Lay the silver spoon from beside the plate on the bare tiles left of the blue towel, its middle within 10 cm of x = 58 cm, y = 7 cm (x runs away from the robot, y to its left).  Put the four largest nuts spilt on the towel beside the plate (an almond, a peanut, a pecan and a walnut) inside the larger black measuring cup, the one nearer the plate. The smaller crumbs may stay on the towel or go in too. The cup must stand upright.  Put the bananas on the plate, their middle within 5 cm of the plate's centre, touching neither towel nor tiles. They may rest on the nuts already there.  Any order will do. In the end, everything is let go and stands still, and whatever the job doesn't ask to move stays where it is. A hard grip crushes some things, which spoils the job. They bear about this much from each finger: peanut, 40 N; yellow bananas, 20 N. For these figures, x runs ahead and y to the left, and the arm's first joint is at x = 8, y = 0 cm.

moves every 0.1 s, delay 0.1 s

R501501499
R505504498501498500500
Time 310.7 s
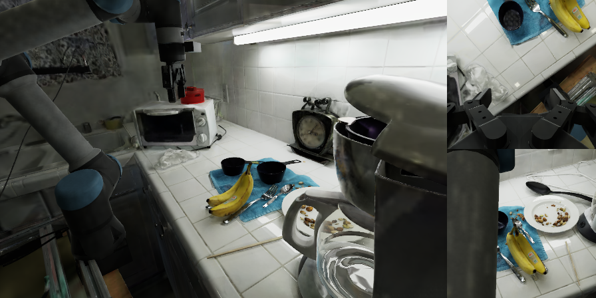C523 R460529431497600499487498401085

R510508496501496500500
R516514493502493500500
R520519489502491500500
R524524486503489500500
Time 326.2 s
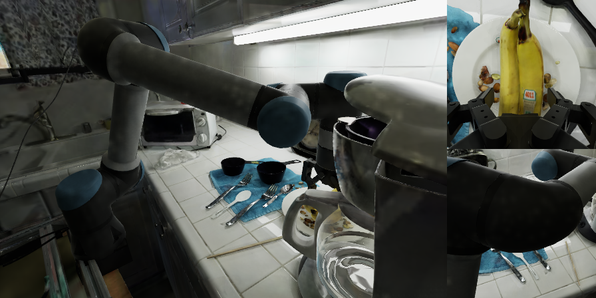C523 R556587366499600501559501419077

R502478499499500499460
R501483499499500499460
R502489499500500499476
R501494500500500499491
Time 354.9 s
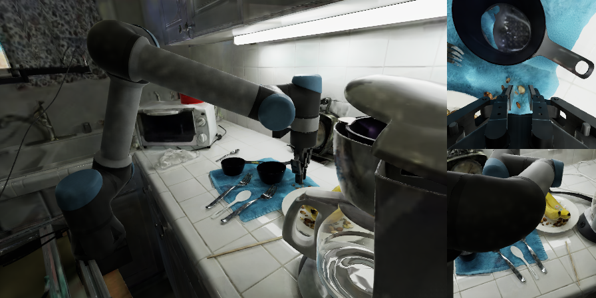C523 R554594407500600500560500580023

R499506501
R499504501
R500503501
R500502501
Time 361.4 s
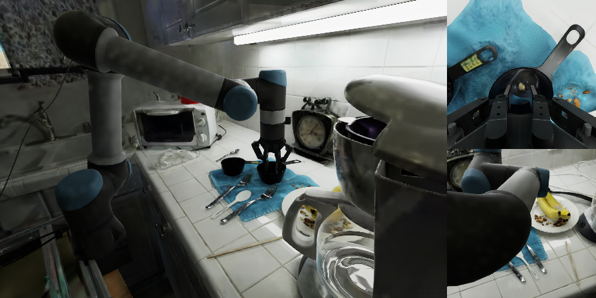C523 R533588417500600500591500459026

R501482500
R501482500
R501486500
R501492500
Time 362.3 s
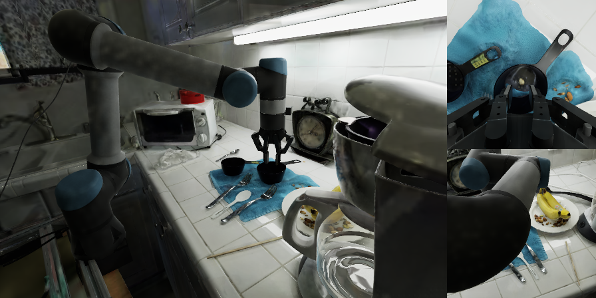C523 R533581417500600500591500459026

hold
R513499490
R540498466
R563500442500499500500
R558503443
R531505467
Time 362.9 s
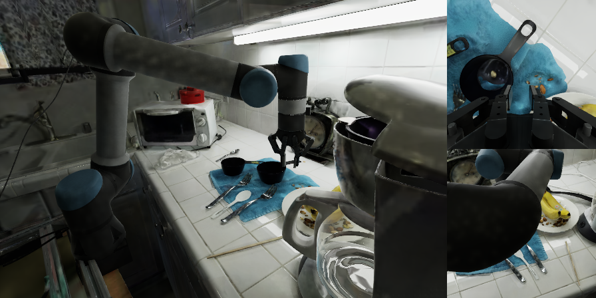C523 R547580405501600500591499459026

R508504490
R500503499
R500503499
R500503499
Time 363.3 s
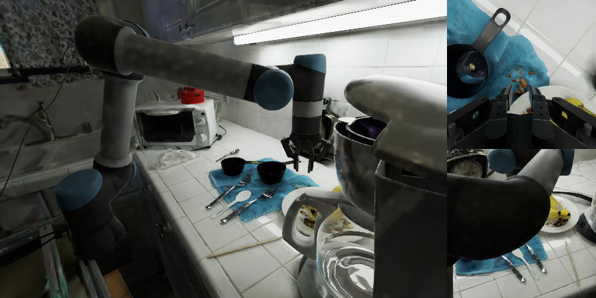C523 R553580400501600500591499459026

R500502499
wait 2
R500507500
R500513500
R500517499
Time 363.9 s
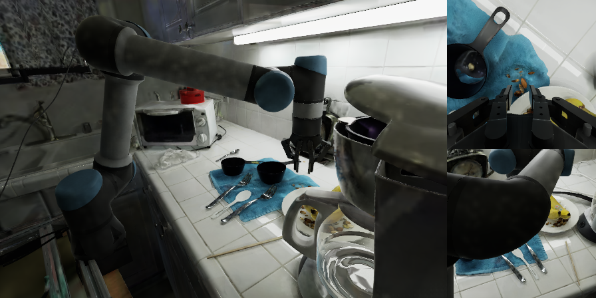C523 R553582400500600500591500459026

R500517499
R500516500
R500516500
R499512500
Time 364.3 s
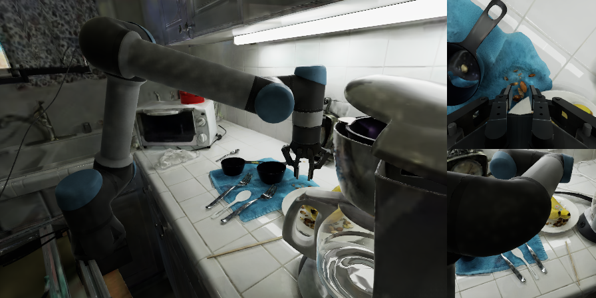C523 R553588400500600500591500459026

R499511500
R499511500
R499512500
R499508500
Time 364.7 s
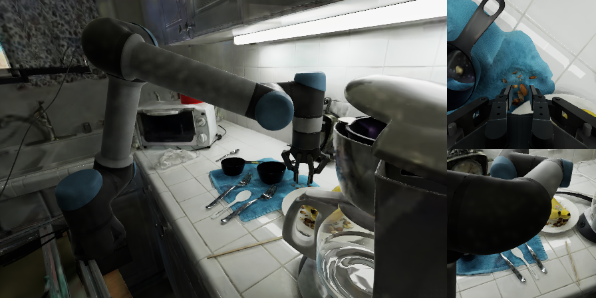C523 R553591400500600500591500459026

R499507499
R500507498
R500509498
R500507498
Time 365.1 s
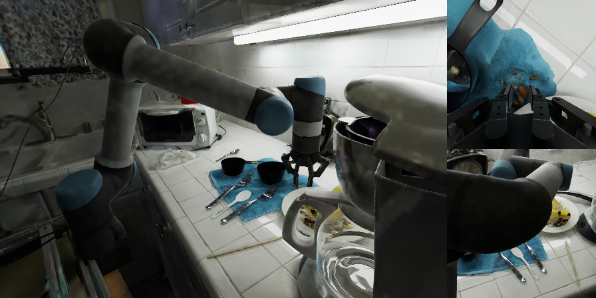C523 R553593399500600500591500459026

R499506499
R499506499
R499505500
R499503500
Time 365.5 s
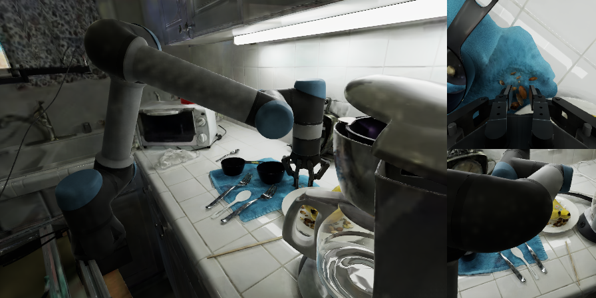C523 R553595399500600500591500459026

R498501501
R496501502500502501500
R496500503500503500500
R497499503
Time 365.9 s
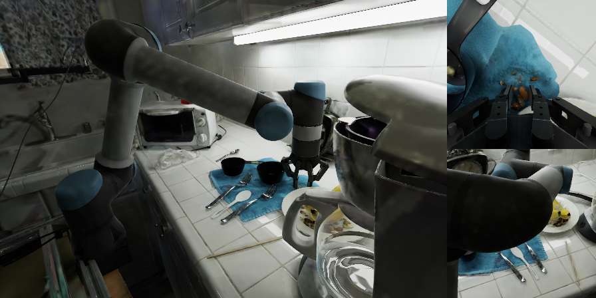C523 R552596399499600500591500458026

R498499503500502500500
R497499503500502500500
R497498504500503500500
R497498504
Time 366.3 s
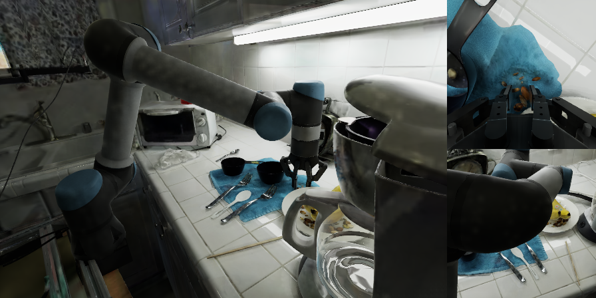C523 R551596399500600500589500455026

R497499504500502500500
R497499504
R497498504500502500500
R496498505500502500500
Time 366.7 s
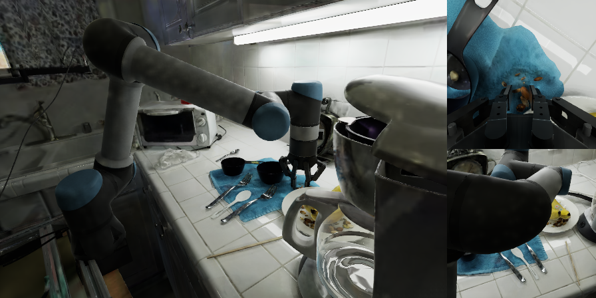C523 R551596400500600500588500453026

R496499505500503500500
R497499504
R497498504500502500500
R496498504500502500500
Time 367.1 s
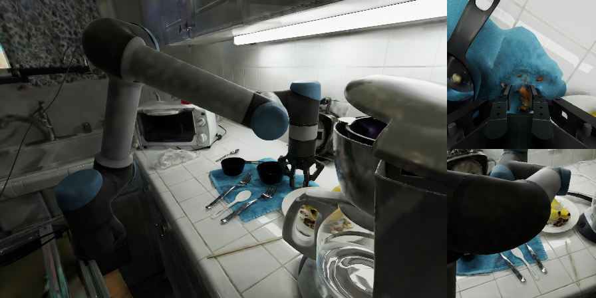C523 R550596401500600500587500451026

R496498504
R498499503
R499498503
R499498503
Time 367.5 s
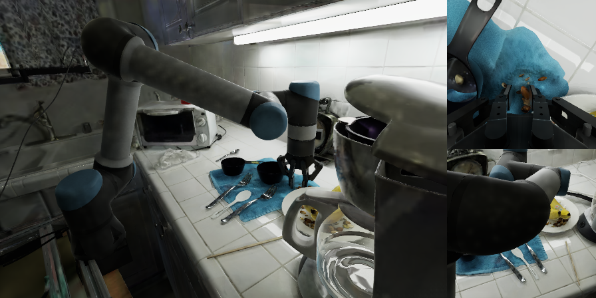C523 R550596401500600500586500449026

R499499502
hold
hold
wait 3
R500499500500500500474
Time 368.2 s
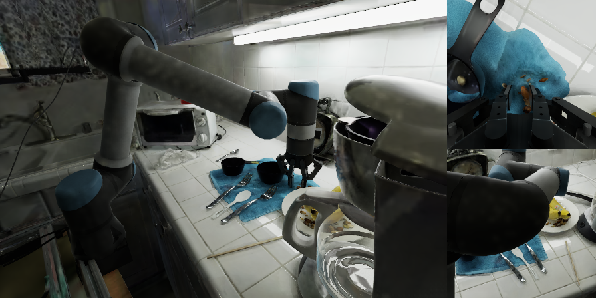C523 R549595402500600500586500449026

R500499500500500500474
R500500500500500500475
R501500500500500500490
R501500500500500500490
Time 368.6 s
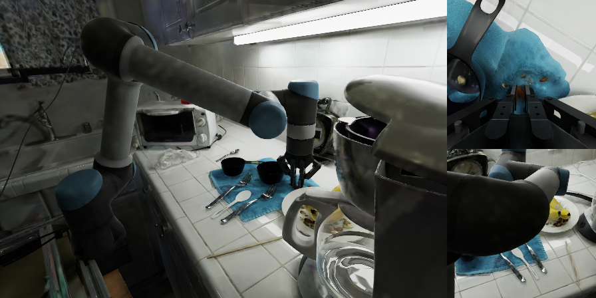C523 R549595402500600500586500449010

R500500500500500500490
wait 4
R501496500
R501492500
R500486500
R500483500
R500481500
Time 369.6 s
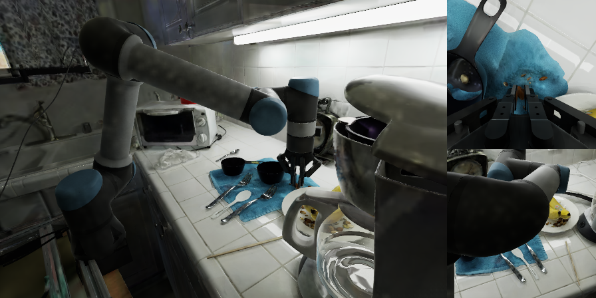C523 R549592402500600500586500449010

R501481499
R501487499
R501493499
R501498500
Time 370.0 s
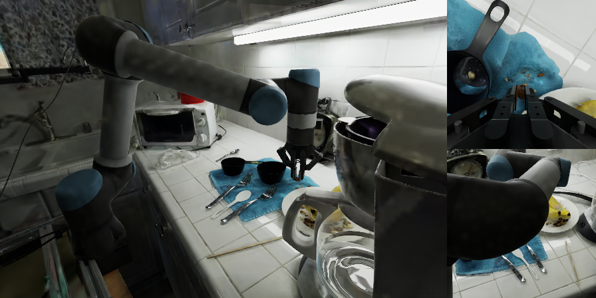C523 R549588402500600500586500449010

R501498500
R501498499
R501498499
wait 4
R497495502500497500490
R494492505500493500490
R491489507500490500490
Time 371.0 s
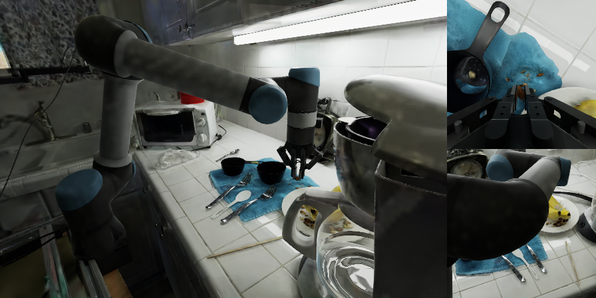C523 R549586402500600500588500452010

R491490508500489500490
R490490508500489500490
R490491508500489500490
R488494509500489501490
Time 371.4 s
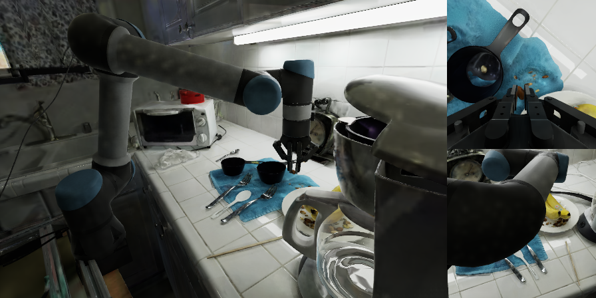C523 R546582405501600500593499464010

R487496510500489501490
R486500511500489501490
R486501511500489501490
R486503511500489501490
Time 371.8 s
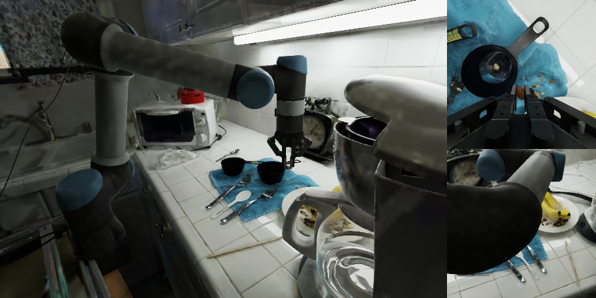C523 R542580408500600500597500477010

R486502511500489500490
R486503511500489500490
R486502511500489500490
R487505511500489501490
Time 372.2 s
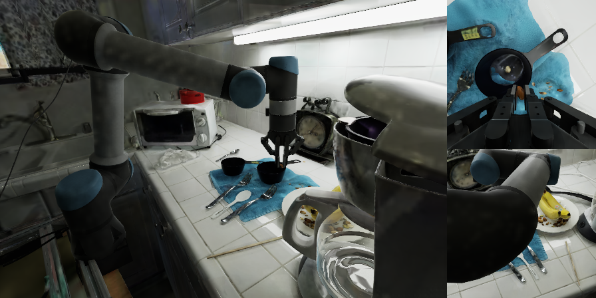C523 R538580411500600500599500489010

R488507510500490501490
R491512508500490500490
R493514506500489500490
R494517504500493500490
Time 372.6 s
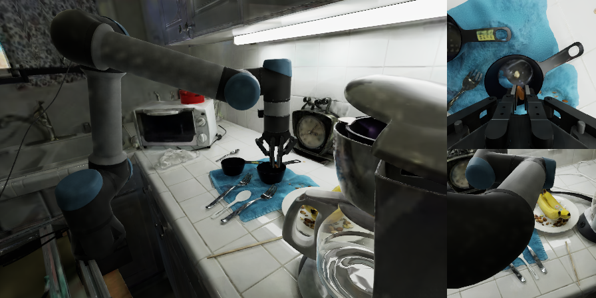C523 R535582413500600500600500501010

R494517504500497501490
R495513503
R496513504
R496514503
